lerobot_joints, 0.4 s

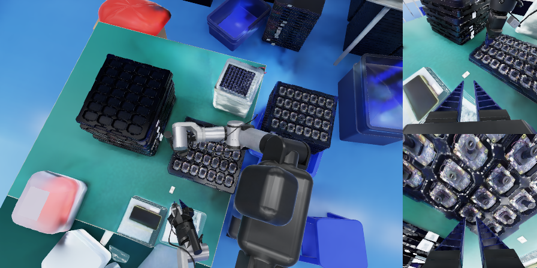R joints -46 -22 16 -73 -32 96 74, 441 -187 34, 0 0 -100, -63 78 0, 26. L joints -26 69 -51 -128 26 27 59, 361 83 136, 53 -63 -57, -77 -64 -1, 26. Camera 228 58 1381, 10 -27 -96, -95 -30 -1
{"right_j1.pos": -45.7, "right_j2.pos": -22.2, "right_j3.pos": 16.5, "right_j4.pos": -72.7, "right_j5.pos": -31.6, "right_j6.pos": 95.7, "right_j7.pos": 74.1, "right_grip.pos": 25, "left_j1.pos": -25.5, "left_j2.pos": 69.4, "left_j3.pos": -51.3, "left_j4.pos": -127.9, "left_j5.pos": 25.8, "left_j6.pos": 27.1, "left_j7.pos": 59.1, "left_grip.pos": 25}

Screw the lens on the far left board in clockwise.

{"right_j1.pos": -47.5, "right_j2.pos": -24.4, "right_j3.pos": 16.4, "right_j4.pos": -76.7, "right_j5.pos": -34.8, "right_j6.pos": 100.6, "right_j7.pos": 68.6, "right_grip.pos": 25, "left_j1.pos": -25.5, "left_j2.pos": 69.4, "left_j3.pos": -51.3, "left_j4.pos": -127.9, "left_j5.pos": 25.8, "left_j6.pos": 27.1, "left_j7.pos": 59.1, "left_grip.pos": 25}
